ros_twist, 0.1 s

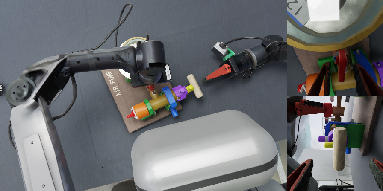R 326 -179 79, -18 98 0, 6 1 -100, 67. L 354 4 129, 0 -1 -100, -9 -100 1, 26. Camera 166 75 1037, 17 -5 -98, -26 -96 0

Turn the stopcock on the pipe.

right_twist: {linear: {x: 0.000, y: 0.000, z: 0.000}, angular: {x: 0.00, y: 0.00, z: 0.00}}
right_gripper: {position: 0.067}
left_twist: {linear: {x: 0.000, y: 0.001, z: -0.020}, angular: {x: 0.00, y: 0.00, z: 0.00}}
left_gripper: {position: 0.026}
